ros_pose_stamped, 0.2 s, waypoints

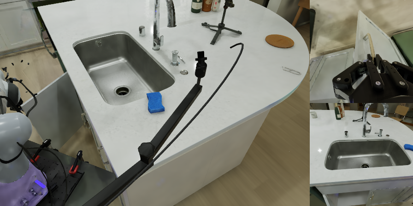R 446 552 492, 21 -35 -91, 85 52 0, 16. Camera -184 -617 1522, 67 24 -70, 34 -94 0
pose: {position: {x: 0.4459, y: 0.5519, z: 0.4922}, orientation: {x: 0.477, y: 0.854, z: -0.103, w: 0.181}}
gripper: {position: 0.0163}

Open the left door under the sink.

pose: {position: {x: 0.4468, y: 0.5502, z: 0.4913}, orientation: {x: 0.477, y: 0.854, z: -0.102, w: 0.182}}
gripper: {position: 0.0000}
